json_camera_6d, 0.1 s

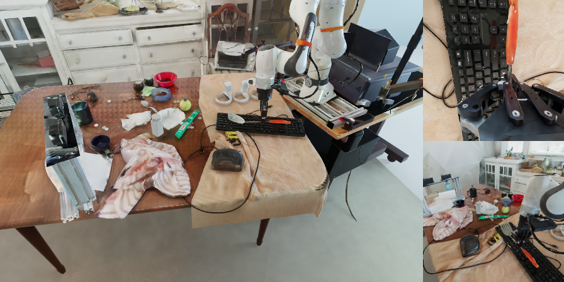R 253 -102 1313, 5 87 48, -12 49 -87, 5. Camera 877, 1 -74 -67
{"arm": {"position": [0.253, -0.102, 1.313], "rotation": [0.992, 0.019, -0.128, -0.121, 0.485, -0.866], "gripper": 0.005}}

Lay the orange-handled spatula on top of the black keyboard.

{"arm": {"position": [0.270, -0.115, 1.343], "rotation": [0.997, 0.032, -0.073, -0.079, 0.498, -0.864], "gripper": 0.000}}
